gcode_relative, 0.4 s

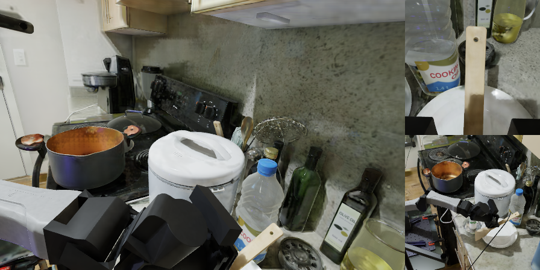R 558 -384 65, 88 -10 -46, -12 -99 0, 20. Camera 371 -536 433, 55 74 -38, 82 -56 10

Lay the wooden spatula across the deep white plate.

G91 G1 X-0.2 Y-2.7 Z-42.2 A0.4 B3.1 C0.2 S14.3
